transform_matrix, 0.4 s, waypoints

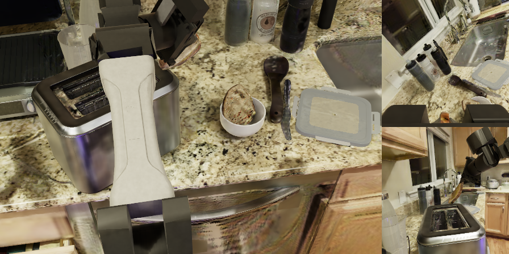R 511 -99 297, 60 -76 -25, -77 -46 -44, 12. Camera -116 -11 711, 69 -10 -71, -15 -99 0
matrix: -0.218 -0.772 0.597 0.511 -0.459 -0.459 -0.761 -0.099 0.861 -0.440 -0.254 0.297; gripper: 0.012

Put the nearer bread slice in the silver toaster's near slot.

matrix: -0.133 -0.782 0.609 0.481 -0.181 -0.585 -0.790 0.015 0.974 -0.216 -0.064 0.331; gripper: 0.010
